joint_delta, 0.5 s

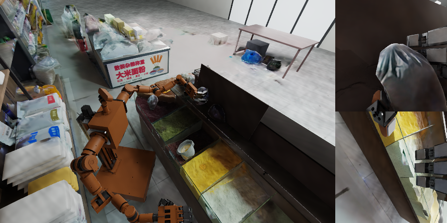R joints 120 -70 -67 -74 -89 -37 109, 684 -487 244, 9 28 -96, -78 61 11, 81, tips -132 -43 139, -182 -132 129, -161 -164 127, -137 -191 114. L joints -147 -53 -109 43 -81 -92 -22, 781 619 459, 62 75 -20, 71 -44 55, 68, tips -128 39 143, -194 158 110, -125 148 129, -99 172 117. Torso joints 513. Base. Head 51 38. Camera 667 -812 1517, -13 71 -69, 98 18 0

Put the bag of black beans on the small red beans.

R500500500500500500500499t500500500i500500500m501501500r500500500 L673587365627336414470498t501500500m499500500r500500500 B500500497 E500500
